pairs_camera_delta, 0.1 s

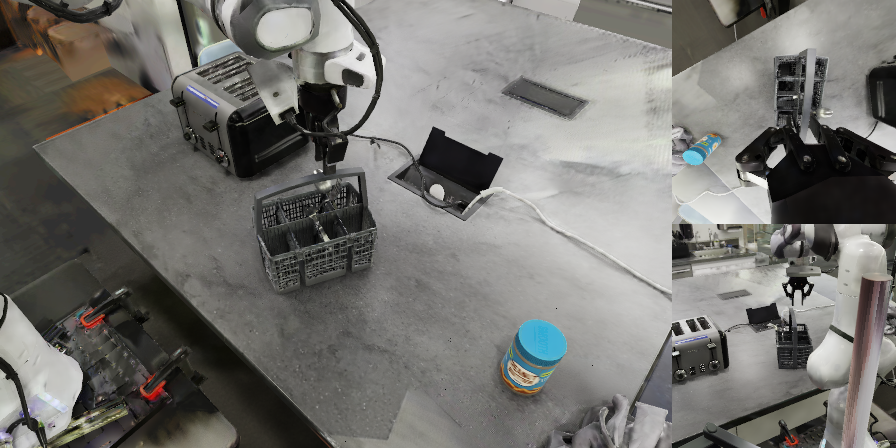R -19 -107 804, 0 69 72, -37 -67 64, 38. Camera 765, 0 -70 -72

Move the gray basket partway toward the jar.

position x=-13 y=+2 z=+11 rotation rx=-1.0 ry=+0.4 rz=+0.2 grip=+7
